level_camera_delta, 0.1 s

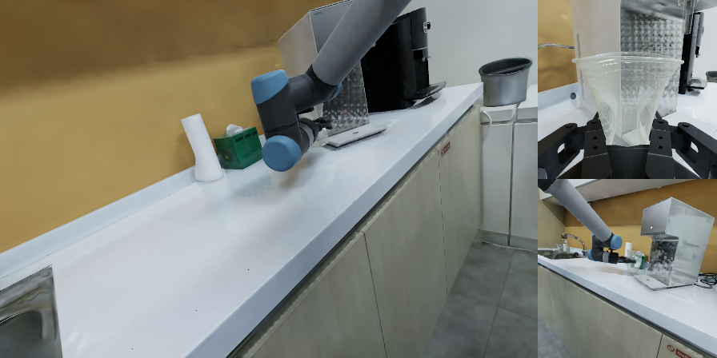R 100 139 783, 40 1 92, 92 -1 -40, 37. Camera 239, -9 33 94, 96 27 0

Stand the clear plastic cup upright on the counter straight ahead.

R430504451501460501499
